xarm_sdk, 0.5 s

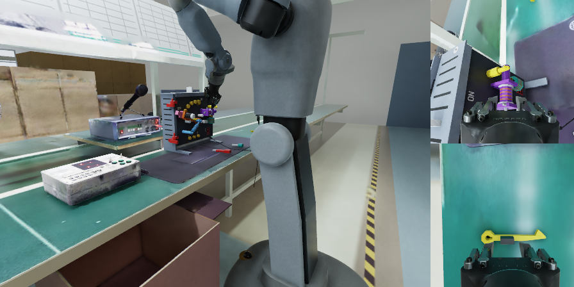R 383 -674 64, -5 -1 -100, 100 2 -5, 47. L 445 -144 217, 55 -48 -69, -79 -3 -61, 34. Camera -273 801 309, 57 -79 -24, -81 -59 0
right.set_servo_cartesian([383.4, -674.1, 63.7, -177.3, 0.2, 91.0])
right.set_gripper_position(384)
left.set_servo_cartesian([444.8, -144.2, 216.6, -138.6, -23.3, -107.1])
left.set_gripper_position(284)

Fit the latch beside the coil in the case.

right.set_servo_cartesian([384.7, -683.9, 63.3, -176.3, 0.8, 90.5])
right.set_gripper_position(388)
left.set_servo_cartesian([444.9, -144.0, 216.6, -138.5, -23.3, -107.1])
left.set_gripper_position(286)
